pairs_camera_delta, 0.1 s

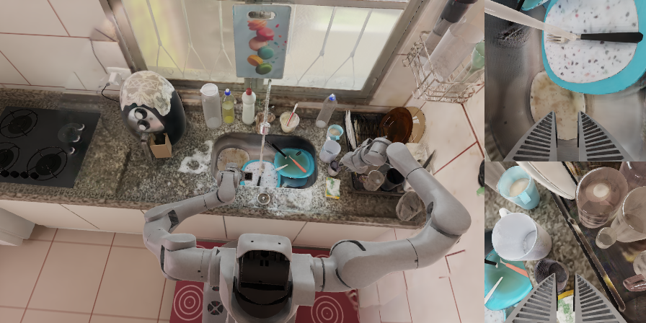R 480 26 1334, -3 19 98, 83 55 -8, 25. L -40 47 1467, 4 -7 100, -7 100 7, 33. Camera 1420, 1 -48 -88

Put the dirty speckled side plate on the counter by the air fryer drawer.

R: position x=-1 y=-12 z=-8 rotation rx=+1.0 ry=-0.2 rz=+0.5 grip=+1 | L: position x=+0 y=+0 z=+0
